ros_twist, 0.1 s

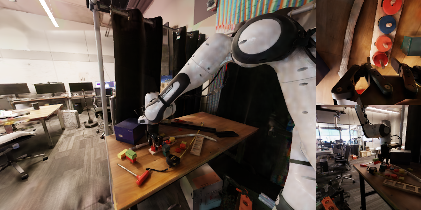R 589 94 38, 0 0 -100, -100 2 0, 52. Camera 135 471 457, 71 -66 -24, -69 -72 -3

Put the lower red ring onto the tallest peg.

twist: {linear: {x: -0.017, y: -0.018, z: 0.073}, angular: {x: 0.00, y: 0.00, z: 0.00}}
gripper: {position: 0.052}
